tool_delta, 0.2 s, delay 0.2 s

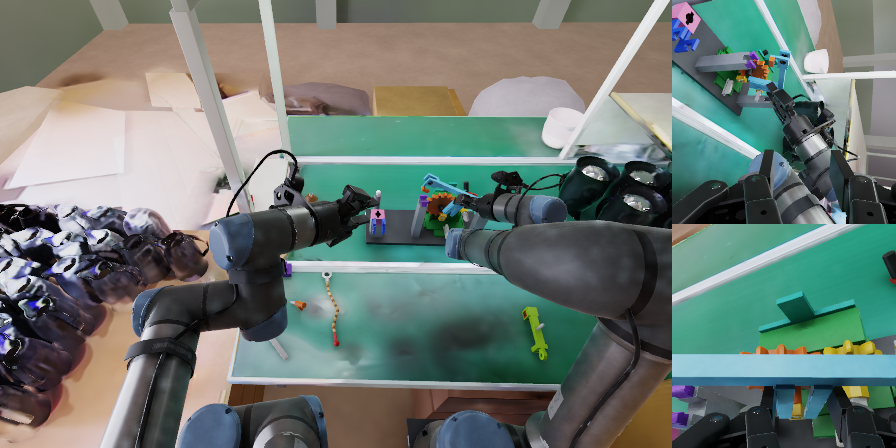R 381 745 714, -28 64 72, 90 43 -3, 37. L 60 504 465, 71 40 57, 36 -91 19, 40. Camera 914, -1 76 65, 100 1 0

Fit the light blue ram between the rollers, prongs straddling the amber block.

R497496502497499497463 L500500500
